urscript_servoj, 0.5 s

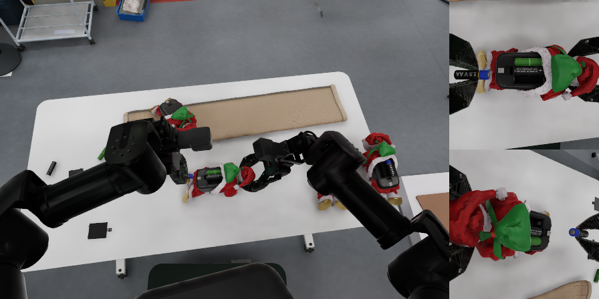R joints -41 -39 52 -87 -6 16 68, 438 -80 59, -10 64 -77, 99 15 0, 47. L joints -60 35 -70 -109 -14 71 -83, 428 92 124, -6 -21 -98, -100 -4 7, 13. Camera 152 -10 922, 41 -2 -91, -1 -100 1
servoj([-0.7071, -0.6836, 0.9146, -1.5218, -0.0973, 0.2825, 1.1825]) # right
rq_move(127) # right
servoj([-1.0491, 0.6055, -1.2166, -1.9097, -0.2398, 1.2330, -1.4533]) # left
rq_move(219) # left

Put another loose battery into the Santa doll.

rq_move(247) # right
servoj([-1.0902, 0.4501, -1.2696, -1.8507, -0.2626, 1.3305, -1.4526]) # left
rq_move(255) # left
